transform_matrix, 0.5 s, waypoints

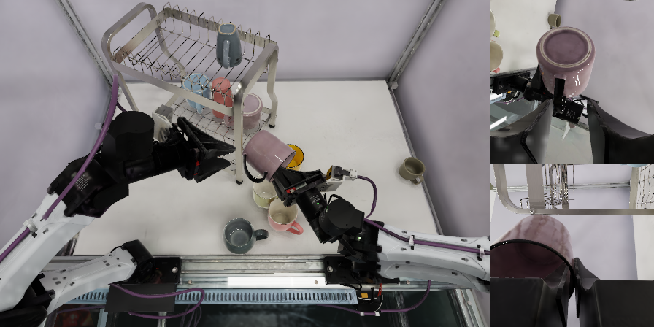R 186 -53 277, 90 44 6, 3 8 -100, 5. L 171 54 367, 53 -75 -40, 24 -32 92, 38. Camera -126 2 848, 50 2 -87, 0 -100 -2
right matrix: 0.439 0.031 0.898 0.186 -0.896 0.084 0.436 -0.053 -0.062 -0.996 0.064 0.277; gripper: 0.005
left matrix: 0.816 0.239 0.527 0.171 0.578 -0.316 -0.752 0.054 -0.013 0.918 -0.396 0.367; gripper: 0.038

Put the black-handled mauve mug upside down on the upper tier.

right matrix: 0.440 0.034 0.897 0.186 -0.895 0.104 0.435 -0.053 -0.079 -0.994 0.076 0.281; gripper: 0.000
left matrix: 0.816 0.238 0.527 0.171 0.578 -0.316 -0.752 0.054 -0.013 0.919 -0.395 0.367; gripper: 0.039
